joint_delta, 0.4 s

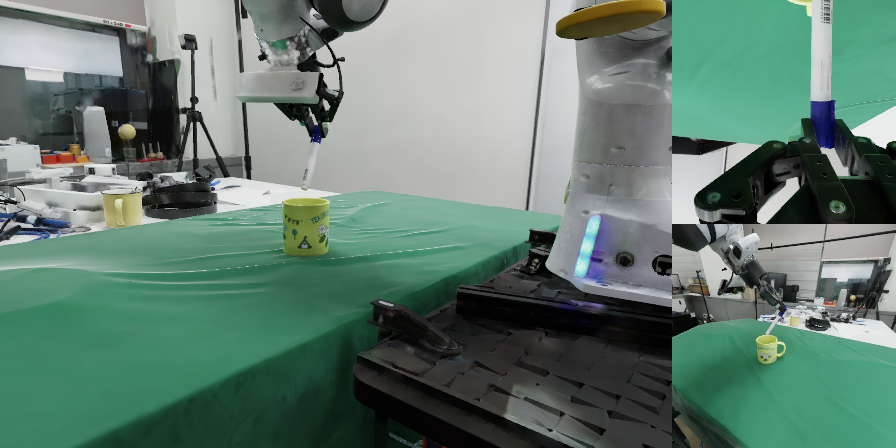R joints 34 1 -17 -139 -58 127 129, 501 9 225, 26 -63 -73, 93 36 2, 17. Camera -111 648 236, 65 -73 -21, -75 -66 1

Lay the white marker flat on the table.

R494502508505517489483483
